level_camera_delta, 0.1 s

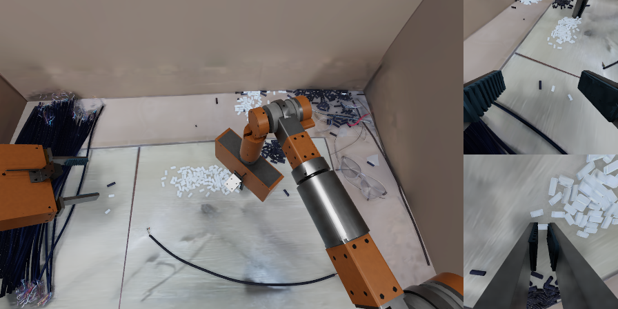R 59 603 208, 0 100 0, -70 0 71, 10. L -303 532 187, 66 66 35, 47 0 -88, 88. Camera 615, 5 90 43, 100 -5 0

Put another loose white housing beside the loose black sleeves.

R500499500500500500490 L500500500500500500501
